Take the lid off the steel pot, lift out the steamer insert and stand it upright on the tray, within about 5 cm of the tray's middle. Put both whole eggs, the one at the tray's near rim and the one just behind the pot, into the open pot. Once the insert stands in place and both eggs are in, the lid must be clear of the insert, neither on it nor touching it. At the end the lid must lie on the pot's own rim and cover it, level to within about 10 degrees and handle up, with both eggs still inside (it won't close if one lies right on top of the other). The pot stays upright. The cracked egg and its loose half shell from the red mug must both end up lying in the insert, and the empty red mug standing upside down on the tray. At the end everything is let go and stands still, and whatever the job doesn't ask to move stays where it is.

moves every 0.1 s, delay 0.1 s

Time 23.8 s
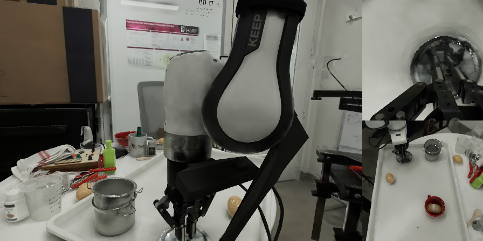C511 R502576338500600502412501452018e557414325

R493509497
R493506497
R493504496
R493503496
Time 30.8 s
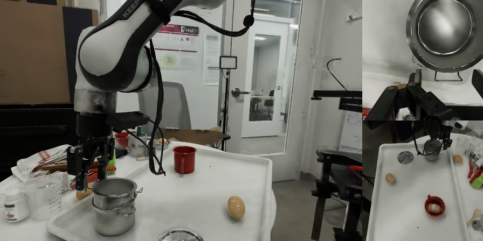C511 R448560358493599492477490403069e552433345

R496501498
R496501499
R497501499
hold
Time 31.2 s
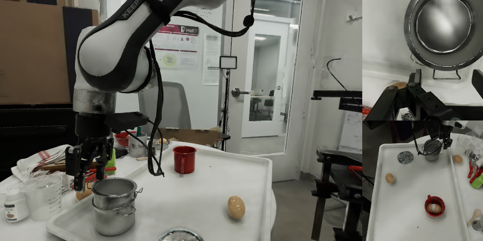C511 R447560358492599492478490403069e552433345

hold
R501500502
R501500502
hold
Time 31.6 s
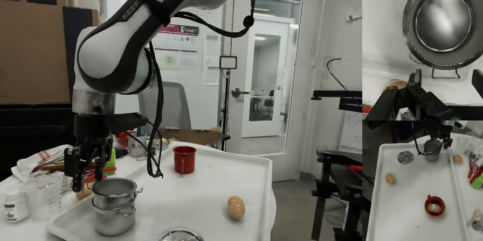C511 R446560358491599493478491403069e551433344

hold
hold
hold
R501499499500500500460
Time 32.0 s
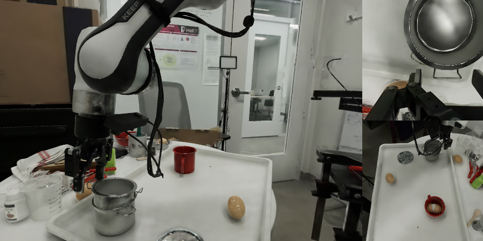C511 R446560358491599493477491403069e551433344

R501499500500500500460
R501499500500500500460
R501499500500500500460
R501499500500500500460
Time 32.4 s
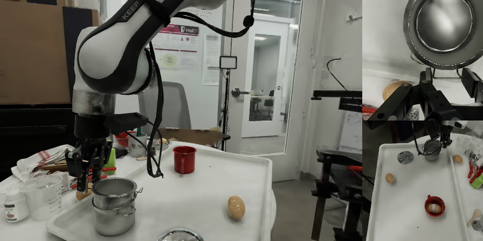C511 R446560358491599493477491403035e551433344

R501499499499500500464
R502494500499500500464
R502488500499500500464
R503479501
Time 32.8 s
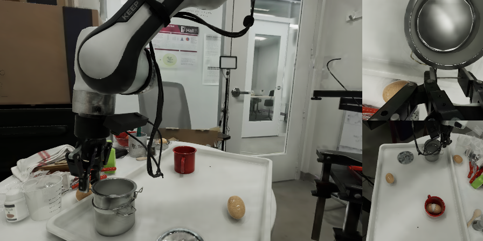C511 R446560358491599493477491403035e552433344

R504471501
R508465503
R513463505499500498490
R525470513500501497490
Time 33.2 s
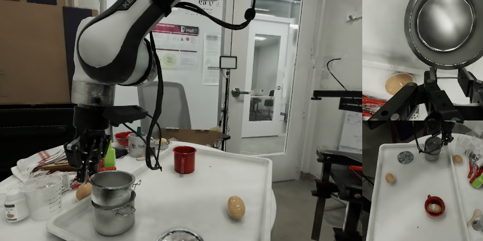C511 R445554359490599494477492403035e553430344

R537478521500501496490
R536486519499501496490
R539493521499500496490
R539498522499500497490
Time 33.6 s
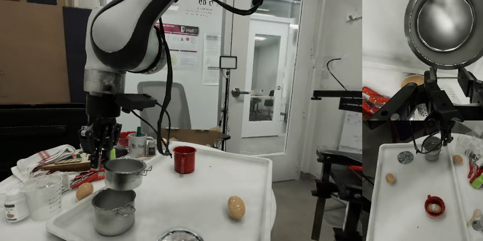C511 R454549365493600496474494404035e556422345

R540501524
R541504525500499498490
R541506526
R540506525500499498490
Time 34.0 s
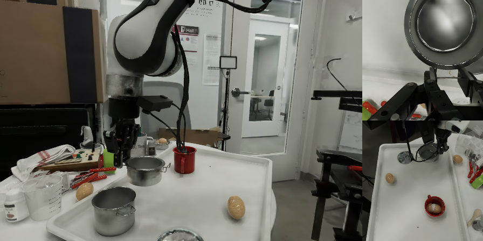C511 R463552373495600497473495404035e559419348

R539507524
R538508524500499499490
R537509523501499499490
R536511523
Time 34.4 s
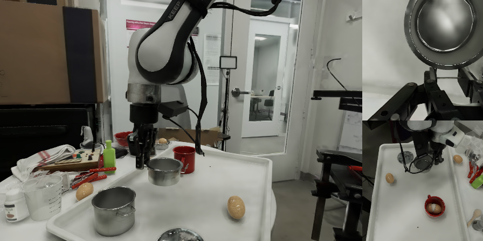C511 R475557381497600498471497404035e561417351

R535513522501498499490
R533513521500498498490
R529514519
R522514516500498499490
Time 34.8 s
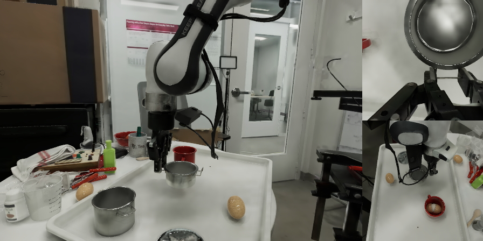C511 R486562389499600499469499405035e563416354

R517515513
R509512508
R503513505
R499514502
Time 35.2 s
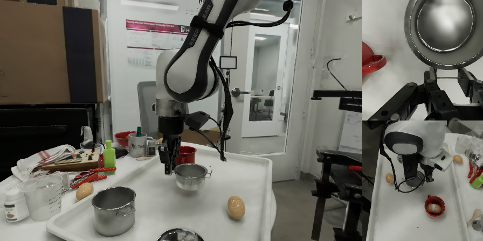C511 R493567393501600500468500405035e563417356

R498514502500497500490
R497514502
R496512503
R494511503
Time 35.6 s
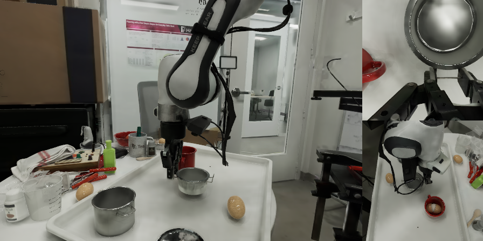C511 R494570393501600500468500405035e563419357

R492511503
R491512503
R491510503
R491507503
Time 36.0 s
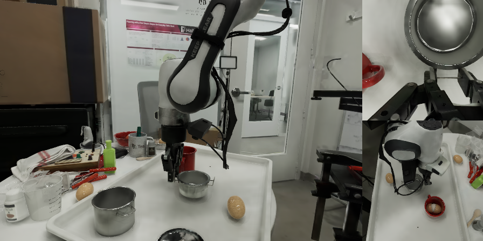C511 R494572393501600500468500405035e562420357

R491505503
R491503503
R492502502
R492502502
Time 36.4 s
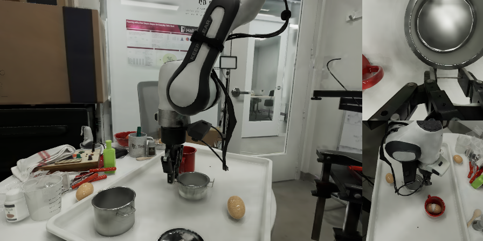C511 R494573393501600500468500405035e561422358

R494503502
R496503501
R498502500
hold
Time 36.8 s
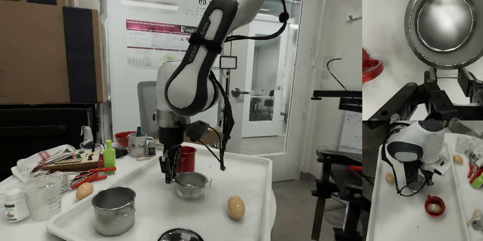C511 R492574394500600501470501404035e561422358

hold
R501500498
R501500498
R501500498
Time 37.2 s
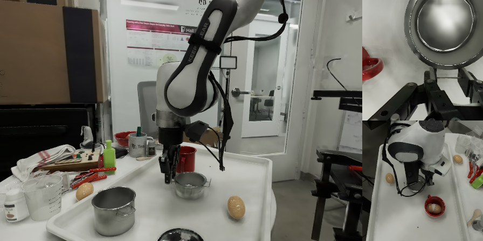C511 R492574394500600501471501404035e561423358

R501500498
R501500498
R501500498
hold
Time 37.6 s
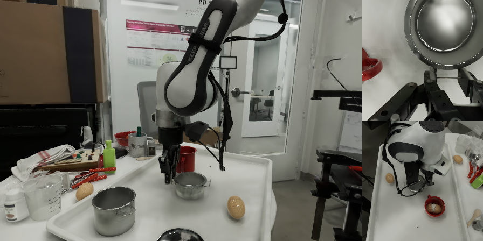C511 R492574394500600500471500404035e561423358

hold
R501500499500501500526
R501499499500501500526
R501499500500501500526
R501499500500501500518
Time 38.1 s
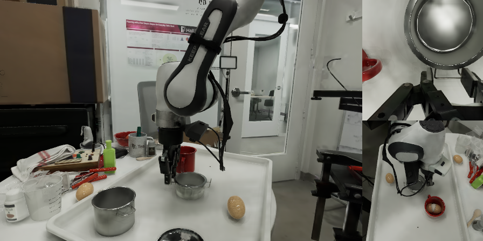C511 R492574393501600500471500404048e561423358

R501490500500501500509
R501480500
R505469498500506500500
R509459495500511500500
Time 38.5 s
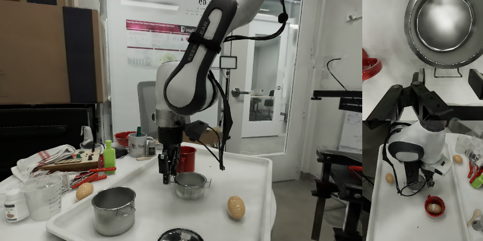C511 R492573394500600500471500404062e561422358

R520460488500518500500
R530465481500523500500
R537473476500526499500
R540478474501528500500
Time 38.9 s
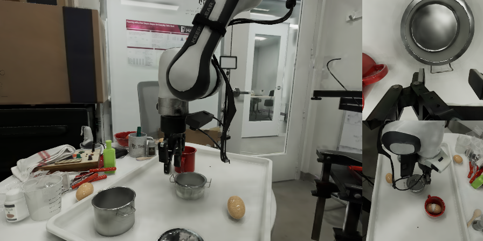C511 R495564391501600499456499410062e565415355

R540482475502529501500
R540484476502529501500
R540485477502529502500
R539485478502529502500
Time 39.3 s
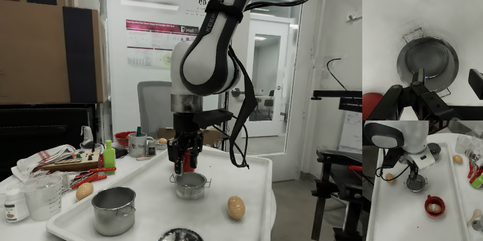C511 R505562383502600498433500426062e567407350

R538485479503529502500
R538485479503529502500
R537486478503529502500
R537487478502529502500
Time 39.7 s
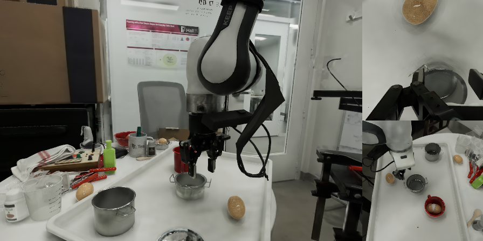C511 R516561376503600498415501447062e570402344

R537489479502529502500
R534489482502527502500
R526489488503521502500
R522490490503518503500
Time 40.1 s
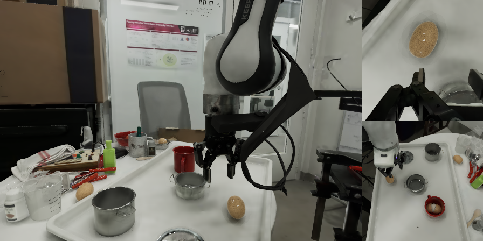C511 R525561369503600498404502471062e572399340

R518491492503516503500
R517492493502515503500
R514492494502513502500
R511492494502512503500
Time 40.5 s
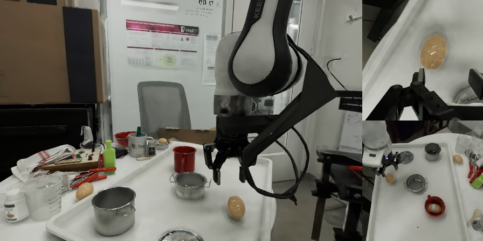C511 R532561366503600498401503487062e573397338

R506491496502509503500
R505493496502508503500
R505494497502508503500
R505496496502509503500
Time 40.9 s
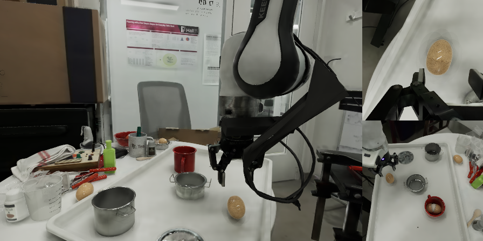C511 R534562364503600498400503494062e573397338

R506496496502509503500
R504496498502507502500
R502495501502505502500
R500494503502503502500
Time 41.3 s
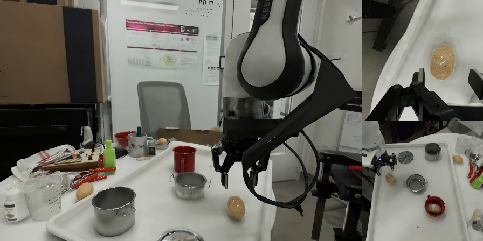C511 R535562363503600498400503499062e573397337

R499494503502503502500
R499494503502502502500
R499494503502502502500
R500494502502502502500
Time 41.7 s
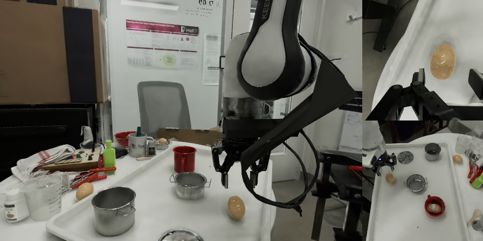C511 R535562363502600498400502500062e573397337

R501495501
R501496501
R501497501
R501498501
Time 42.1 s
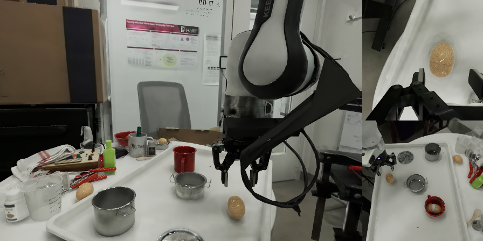C511 R535561363501600500400501501062e574396337

hold
hold
hold
hold
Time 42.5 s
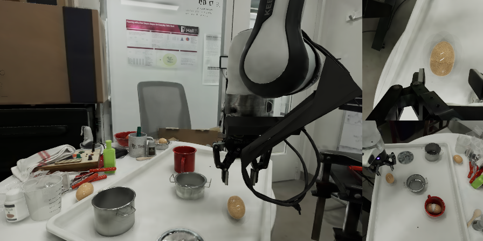C511 R535560363501600500400501502062e574396337

R497510501500502500500
R494520502500505500500
R494529502500507500500
R493536502500508500500
R493536503499507500500
R493534503499505500500
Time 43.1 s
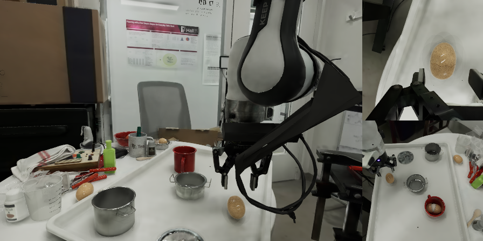C511 R535565364500600501400500509062e570400338

R493530502
R493526501
R493523500
R494519500
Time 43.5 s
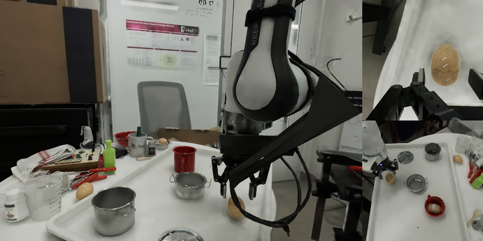C511 R535570364501600501401501511062e567404341

R495518499
R497518498
R498519498
R498517498
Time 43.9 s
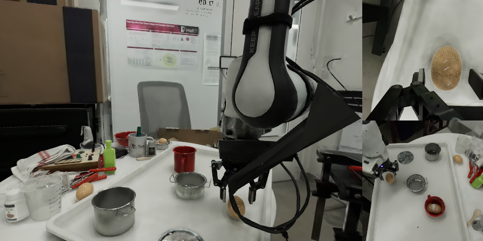C511 R535573364501600501401501511062e565406342

R497514499
R496512499
R495510499
R495509499
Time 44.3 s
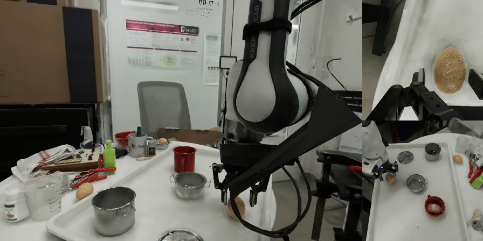C511 R536575364501600501401501511062e564408343

R495509499
R496509500
R497507501
R499505501
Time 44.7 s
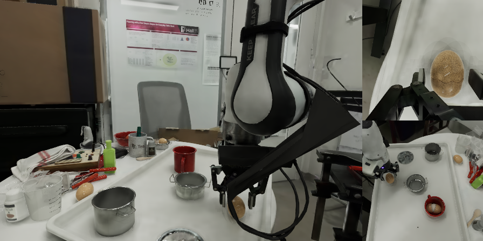C511 R535576364500600500401500512062e564409345

hold
hold
R500498499
R500497499
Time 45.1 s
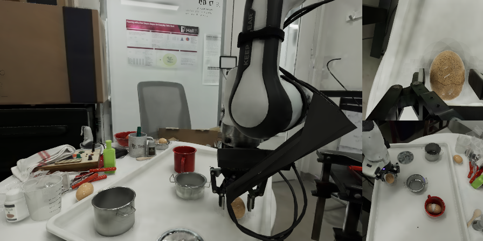C511 R535578364500600500401500512062e563411345

R500497499
R500497499
R500497499
R500497499
R500497499
R500497499
R501497499
R501498499
R502499500
R503499500
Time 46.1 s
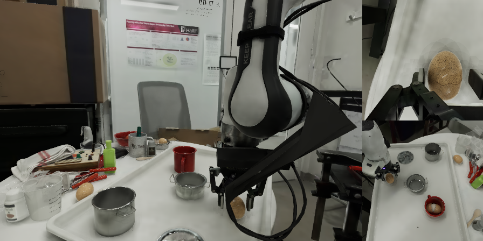C511 R534577364500600500401500511062e563410345

R503499500
R503499500
hold
hold
R500500501500500500460
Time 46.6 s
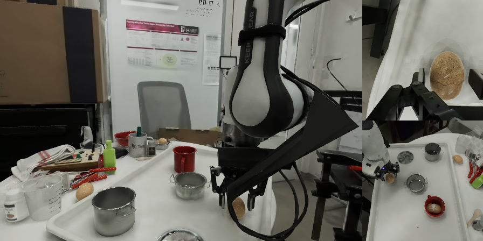C511 R535577363500600500401500511062e563410345

R500500501500500500460
R500500501500500500460
R500500501500500500460
R500500501500500500460
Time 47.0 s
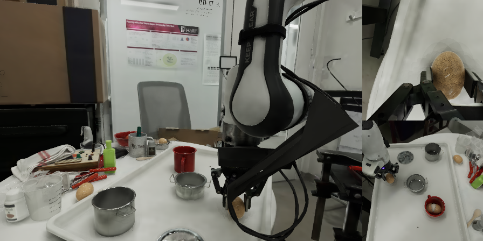C511 R535577364500600500401500511044e564410345

R500500500500500500460
R496492500500499500460
R492483499500498500490
R479477496500496499490
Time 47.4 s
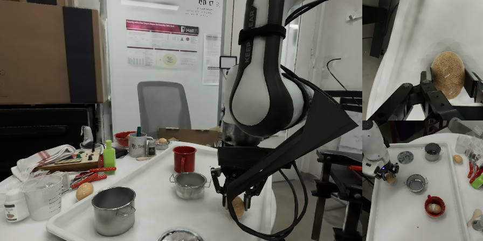C511 R534576364500600500401500511044e564409344

R468474492499494499490
R459474490499493500490
R466482492499495500490
R466486494499496499490
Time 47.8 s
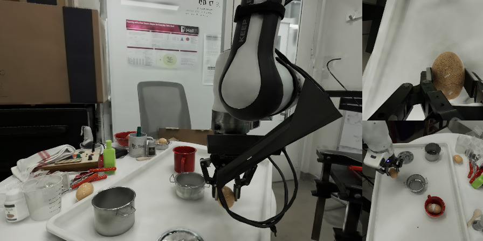C511 R526569363499600500400499505044e565405336

R465489497500495498490
R459488498500494498490
R466491498500496499490
R464492497500496499490
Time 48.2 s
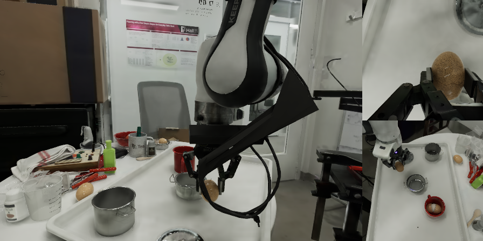C511 R514563360499600500400499499044e566403331

R462492498501495498490
R457490498501494498490
R465494499501496498490
R463496499501496498490
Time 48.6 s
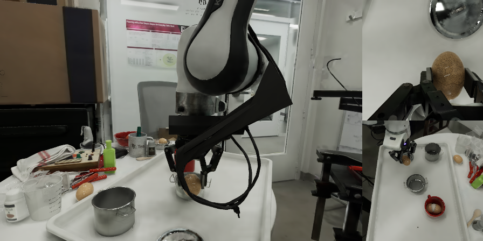C511 R505559359499600499400499494044e566403328

R462498501501495498490
R456498501502494498490
R464502503502496498490
R462503502503495497490
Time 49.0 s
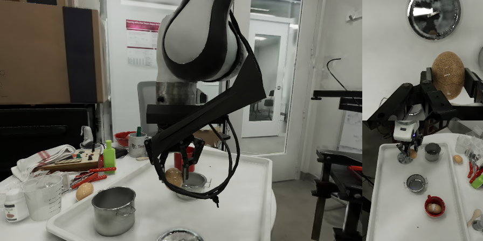C511 R494554357498600498401498488044e565404327

R460504502503495497490
R454503502503494497490
R463505503503496497490
R463507504503496497490
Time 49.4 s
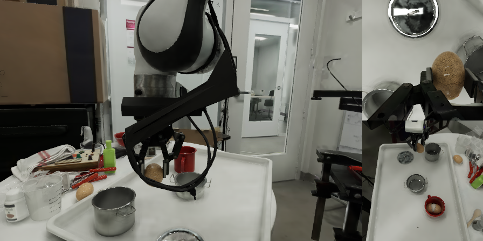C511 R481551355498600497402498482044e563407326

R465509504503496497490
R466509505503496498490
R468510505503496498490
R473511505503497497490
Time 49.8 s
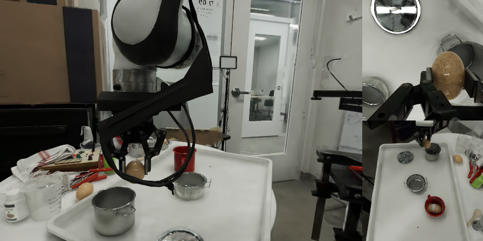C511 R473549354498600498403498478044e560410325

R479512506503498497490
R483514506503498497490
R486515507503499497490
R487516507503499498490
